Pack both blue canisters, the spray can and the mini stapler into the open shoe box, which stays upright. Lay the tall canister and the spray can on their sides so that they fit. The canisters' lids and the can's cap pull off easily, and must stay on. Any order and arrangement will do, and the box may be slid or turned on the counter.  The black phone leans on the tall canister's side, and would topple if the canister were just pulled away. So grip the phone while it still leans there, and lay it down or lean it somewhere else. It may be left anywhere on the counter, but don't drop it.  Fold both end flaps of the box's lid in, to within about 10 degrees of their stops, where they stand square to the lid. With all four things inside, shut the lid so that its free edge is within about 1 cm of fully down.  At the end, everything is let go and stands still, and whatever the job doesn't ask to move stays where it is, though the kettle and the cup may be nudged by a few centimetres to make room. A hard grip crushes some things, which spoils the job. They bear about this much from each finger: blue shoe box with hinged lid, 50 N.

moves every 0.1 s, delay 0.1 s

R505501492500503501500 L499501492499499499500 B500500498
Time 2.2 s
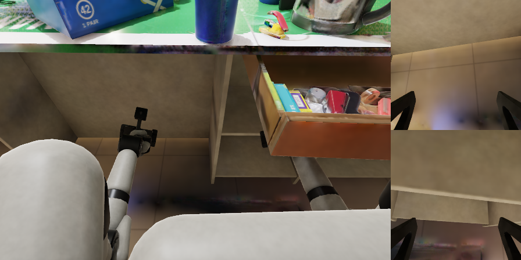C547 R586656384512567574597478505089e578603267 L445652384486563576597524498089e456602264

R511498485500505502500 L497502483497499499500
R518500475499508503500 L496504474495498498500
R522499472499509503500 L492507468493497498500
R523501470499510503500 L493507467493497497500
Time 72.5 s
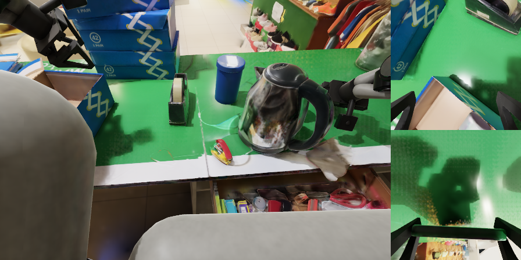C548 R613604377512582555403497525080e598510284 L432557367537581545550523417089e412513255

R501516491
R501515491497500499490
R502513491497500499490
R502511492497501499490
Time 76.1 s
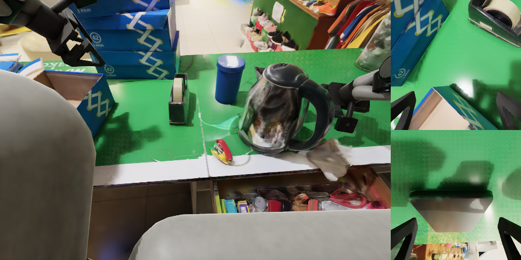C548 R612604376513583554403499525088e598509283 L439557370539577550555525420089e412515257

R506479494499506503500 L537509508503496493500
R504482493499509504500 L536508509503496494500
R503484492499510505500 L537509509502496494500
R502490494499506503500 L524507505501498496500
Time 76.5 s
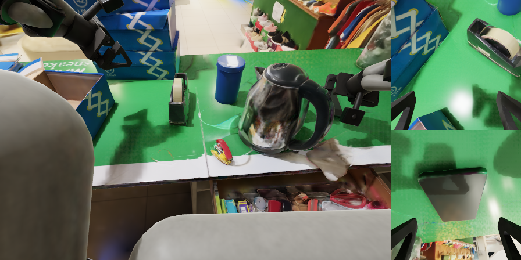C548 R613597374514585552406494534088e599505280 L453560375541571557562524425089e412521263

R504489494499507504500 L525507505501498495500
R503488491498510506500 L528508507502496495500
R503484491499511507500 L538510508502496493500
R503489494499506504500 L526509503501498495500
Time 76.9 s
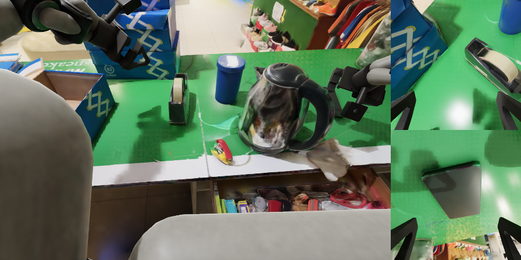C548 R614593372513586549411489544088e600503277 L464561378542566562567523430089e413527268

R503490493499507504500 L524509504501498496500
R503488491498510505500 L528510507502496495500
R502484491499511507500 L538512508502497493500
R502488495500507504500 L525511503500498496500
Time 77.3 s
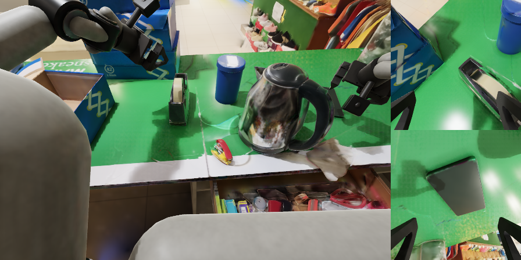C548 R614588370513588546418483555088e601501274 L475563382544560567572522434089e415534274

R503490493499507504500 L524509504500498496500e509523514
R502488491498509506500 L528508508502496495500e513529517
R502485491499511507500 L538511509502496492500
R502488495500507504500 L524509504501498495500
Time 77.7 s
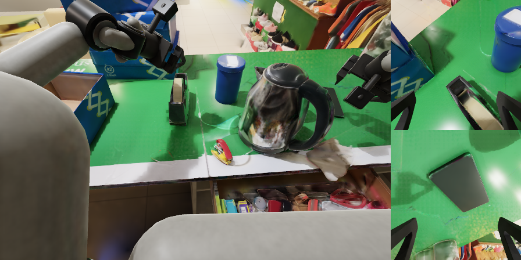C548 R614584368512589544426478564088e602499270 L486565385545554571576519438089e419543281

R502489494499507504500 L522511501501497495500
R503485493499511506500 L527512502503494494500
R502483493499511506500e507498485 L536514500502496493500
R503483492500511506500e507498484 L535516494502496492500
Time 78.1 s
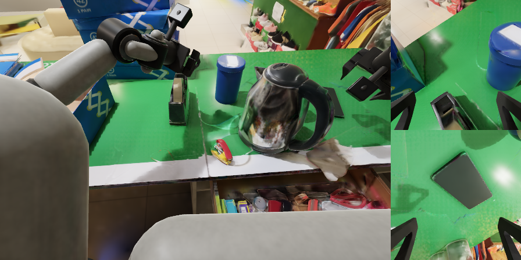C548 R614579366511591541436474573088e602498267 L496569387544549576581515443089e425554285

R505486489499513508500 L532514492505494490500e524550499
R507490487498512507500 L530517488504494491500e537574492
R505487490499511506500 L529521483502494490500
R502485490499511506500 L527520481503493489500
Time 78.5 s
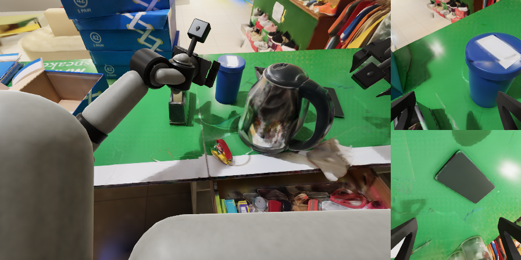C548 R615574363508592538452470582088e604497262 L508574384542538583587511451089e436574285

R502486490499511506500 L527521479502494489500
R503484489499512507500 L523527482501495492500
R504483488499514508500 L519530486502496493500e526529471
R504486490500511506500 L512525492501497495500
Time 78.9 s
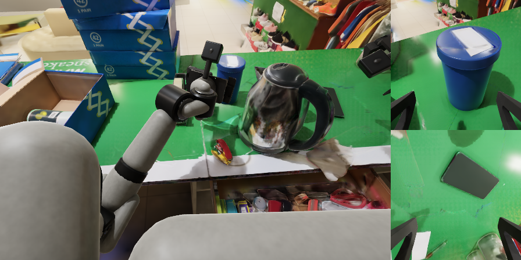C548 R615569359505593535469468590088e605496257 L517582378538529588591503459089e452595276

R503486488500512507500 L509524495
R502485485499515509500 L507521498e513511486
R503482482499516510500 L505513499e517512486
R504482481499517510500 L503510497
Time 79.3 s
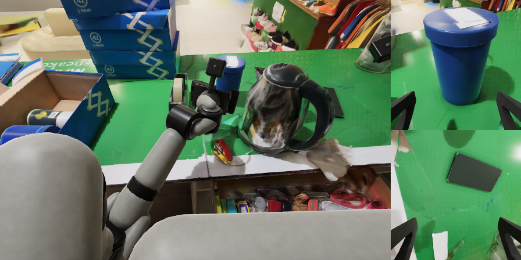C548 R616564355502594534490467594088e606495251 L520590377537527589592501461089e457600270

R503484480499517511500 L501503499
R503485480499516511500
R504486479498516510500 Le517508491
R504486479498517510500 Le520509489
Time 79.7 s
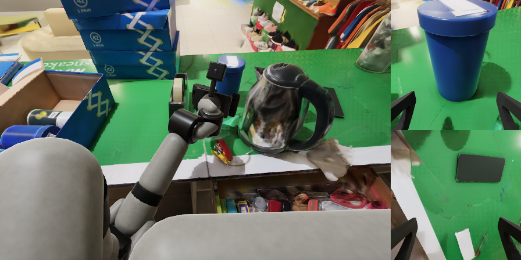C548 R617557348496595532518469593088e606495243 L521591377538527589592501460089e460602268

R503486479499516510500 L502501498
R503487479499516510500
R503487479499517511500
R502487479499517511500 Le516506491
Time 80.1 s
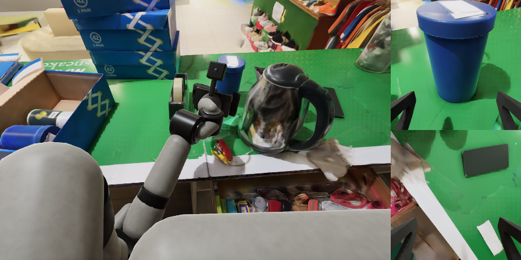C548 R619552340491594532543475587088e606496236 L521591377538527588592499460089e464604266

R502486479499516511500 Le517506491
R502486480499516511500
R502486481499516510500 L498499500
R500486483499514509500 L498499501
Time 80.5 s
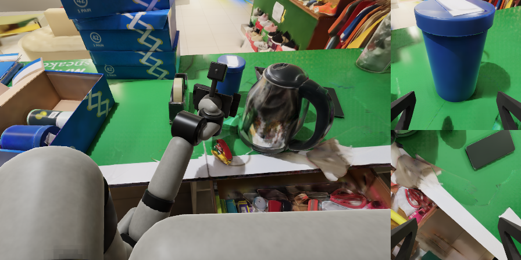C548 R620548332485594532566485573088e606497230 L521591377538527588592500460089e467605264

R499489488500509507500 Le511503494
R499492490500507506500 Le512503494
R500493490500507506500
R500492491500506505500
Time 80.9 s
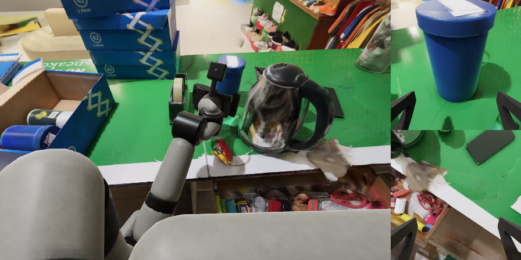C548 R621544328482593533577492563088e606498226 L521591377538527588592500460089e469606263

R500493492500506504500
R499494493500505504500
R499494494501505504500
R499494493500505504500
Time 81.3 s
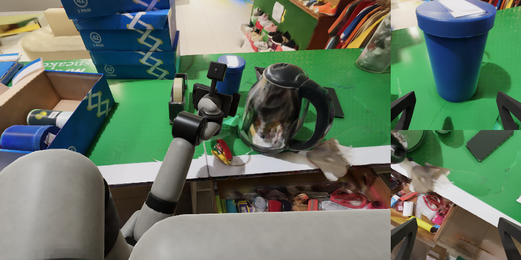C548 R621542325480592534583497556088e606499225 L521591377538527588592500460089e470606263

R500494494500504503500 Le506501496
R499496497 Le506501496
R499498499
hold
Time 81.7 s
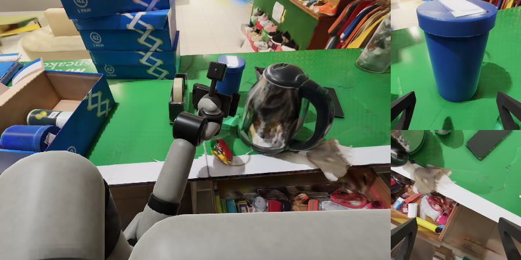C548 R621541323480592535585499553088e606499224 L521591377538527588592500460089e471606262

hold
R500498499
hold
hold
hold
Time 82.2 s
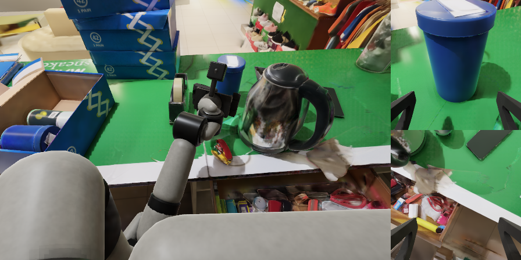C548 R621541323479591535585499553088e606499224 L521591377538527588592500460089e471606262

hold
L503503506
L506506512
L510508522
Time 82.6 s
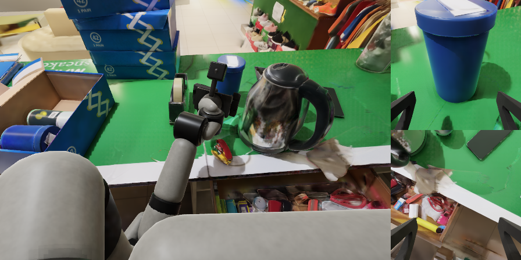C548 R621541323479591535585499553088e606499224 L522593378538528588592500460089e472606263

L511502527
L509497522
L508496518
L508497517
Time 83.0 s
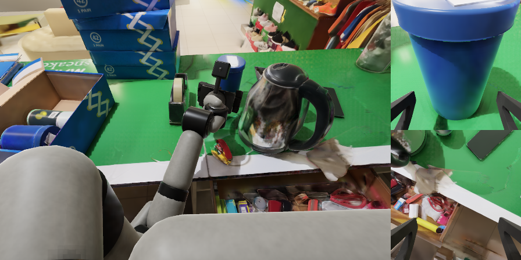C548 R621541323479591535585499553088e606499224 L525596386538529588592499460089e476604269

L507497516
L505495513
L504496511
L503496509
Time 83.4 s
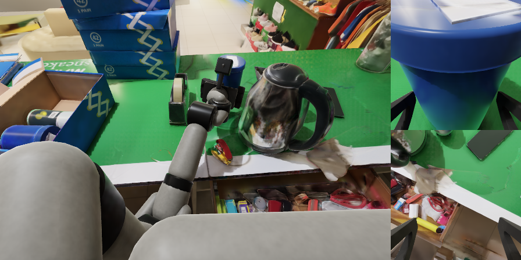C548 R621541323479591535585499553088e606499224 L527596391538529588592499460089e478602273

L503497508
L503497508
L503497509
L503496508
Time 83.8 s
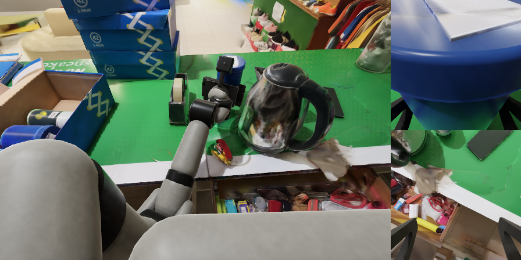C548 R621541323479591535585499553088e606499224 L529596394538529588592499460089e479601275

L502496505501501501494
L501497503501501501494
L500498502501500500488e504500499
L500499501501500500488e504500498
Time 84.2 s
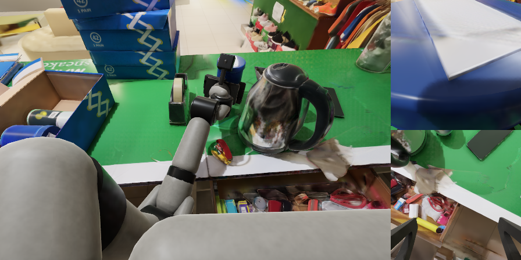C548 R621541323479591535585499553088e606499224 L529595395539528588591500460082e480600276

L500499501501500500488
L500499501500500500494
L501498501501500500494
L500499500500500500494
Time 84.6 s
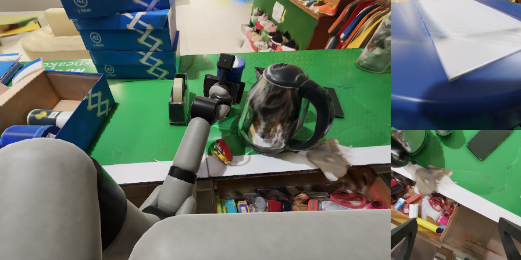C548 R621541323479591535585499553088e606499224 L529595395538528588592501460081e481601276

L499500500500500500504
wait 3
L500492500
L500484500
L500467500
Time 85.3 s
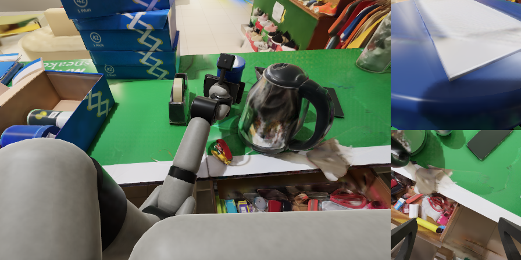C548 R621541323479591535585499553088e606499224 L529595395538529588592500460081e481600277

L501449501
L503431502504500498500
L502427502504500499500
L498433498502502500500
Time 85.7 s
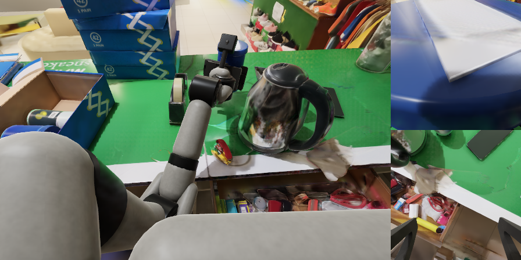C548 R621541323479591535585499553088e606499224 L529577395539531587591500459081e481596283

L493437494501504501500
L487446487500508502500
L485454481499511503500
L479466478498512505500
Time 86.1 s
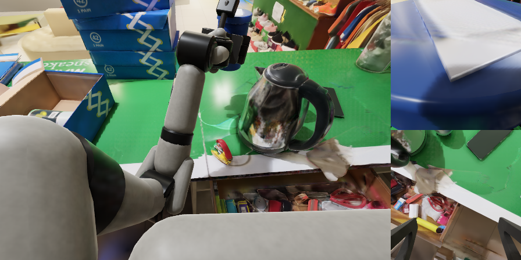C548 R621541323479591535585499553088e606499224 L525557390547533582587500450081e477588292

L477475477497512506500
L481481481498511505500
L481480481498511505500
L479480477497512506500
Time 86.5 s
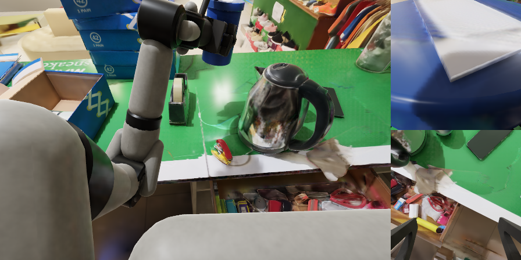C548 R621541323479591535585499553088e606499224 L517552382556541572578502438081e465583296

L481478480499511506500
L480481481499511506500
L479483477497512506500
L478481480498510506500
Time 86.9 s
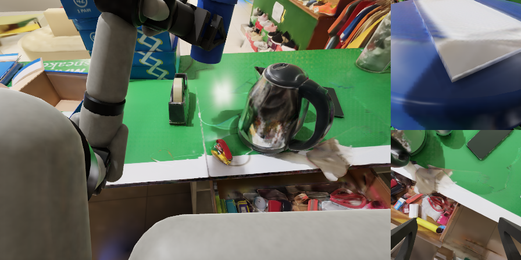C548 R621541323479591535585499553088e606499224 L510546373565548558566502425081e449573297

L478482481498510506500
L478482478497512506500
L479482482498510505500
L480484486499508505500e464460483
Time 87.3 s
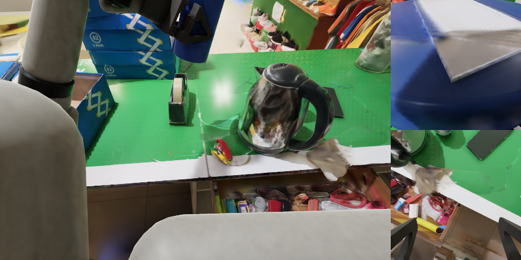C548 R621541323479591535585499553088e606499224 L500539363570557543551502414081e432559292

L484487486498508504500e467461481
L481487490500505505500
L484488493500504504500
L491491492499505502500
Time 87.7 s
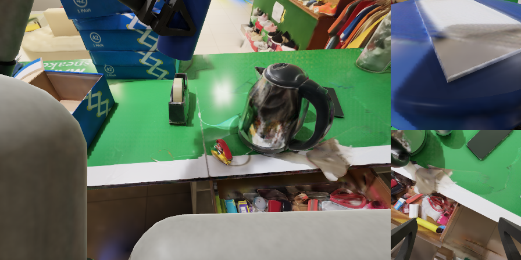C548 R621541323479591535585499553088e606499224 L495536358571561534543501410081e422548286

L494492496500503501500
L495493497500502501500e489479488
L495492496500502501500e489476487
L492492498501501503500
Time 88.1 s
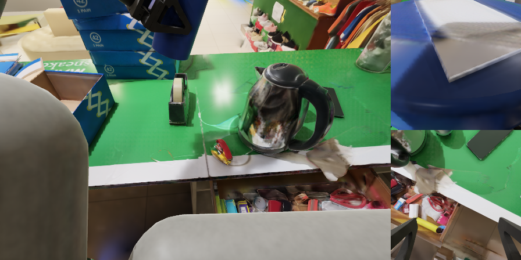C548 R621541323479591535585499553088e606499224 L493534354573562528537498407081e419542282

L493493498
L495494496500503501500
L497495497e495487492
L498496500e497489494
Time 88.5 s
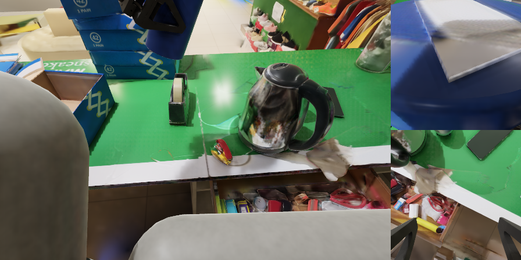C548 R621541323479591535585499553088e606499224 L491533353573564525534498406081e417537279

L499496501
L499497502
L500497502
L500497502
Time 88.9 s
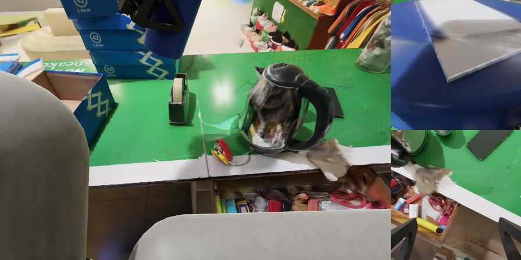C548 R621541323479591535585499553088e606499224 L491533353572564525534498406081e416535278

L500497501
L500498501
hold
hold
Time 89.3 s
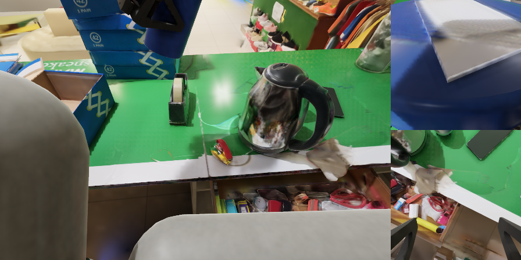C548 R621541323479591535585499553088e606499224 L491532353572564525534499406081e415535278

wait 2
B502504504
B503509509
B504514512
B505517514
B505519514
B505519514
